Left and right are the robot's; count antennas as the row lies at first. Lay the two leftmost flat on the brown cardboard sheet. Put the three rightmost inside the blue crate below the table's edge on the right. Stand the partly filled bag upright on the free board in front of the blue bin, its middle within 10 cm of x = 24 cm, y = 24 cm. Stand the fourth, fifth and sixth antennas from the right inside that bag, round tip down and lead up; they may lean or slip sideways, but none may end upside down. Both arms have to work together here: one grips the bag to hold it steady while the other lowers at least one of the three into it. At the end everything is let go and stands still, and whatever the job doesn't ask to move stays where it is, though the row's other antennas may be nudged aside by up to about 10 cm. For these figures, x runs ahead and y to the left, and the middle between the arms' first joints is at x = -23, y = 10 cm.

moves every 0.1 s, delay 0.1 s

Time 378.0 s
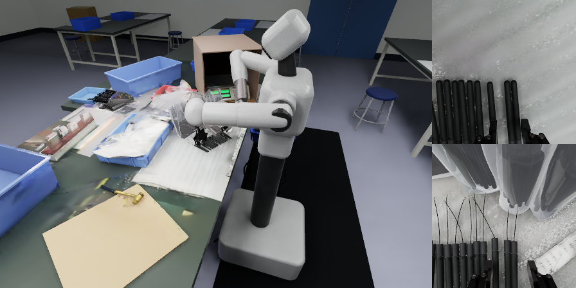C537 R517699543467585542579500561043e541598578 L484699508504600497431500427029e488604436

R502505501 L500501498
R503504501 L501503499
R502503501 L500505499e501498503
R499502500500500500460 L500507497e501498503
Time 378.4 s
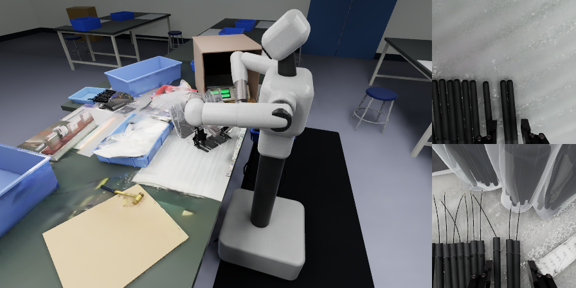C537 R517701542468585541579500561043e541599578 L484700508504600497431501427029e487603435

R497502499500500500460 L497505497
R498501498500500500470 L497503499
R499501499500500500477 L498502499
R501493499500498500477 L501502501499500500470
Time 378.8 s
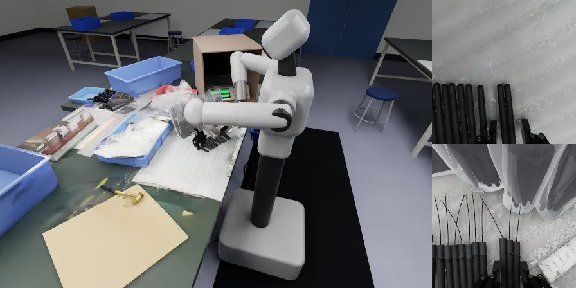C537 R517701542467585542579500561024e541599578 L483702507504600497431500427029e487603436

R501485500500496500477 L504503502499500499470
R492479501499488504490 L504502502500500499482
R483476502499480507490 L502502500500500500485
R476482504498475511490 L502495500500500500485
